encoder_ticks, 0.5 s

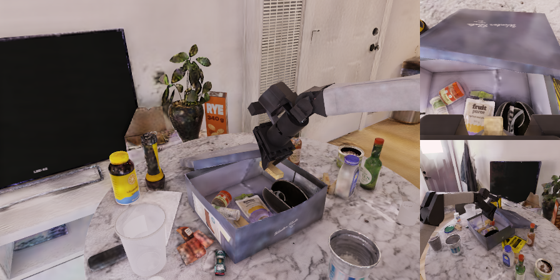R joints 4 135 119 -37 11 17, 571 24 157, 61 -14 -78, -27 -96 -3, 21. Camera 181 599 586, 66 -60 -45, -69 -72 -4
2099,3580,3398,1629,2175,2238,21

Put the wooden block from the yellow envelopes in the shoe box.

2167,3658,3350,1733,2206,2270,0
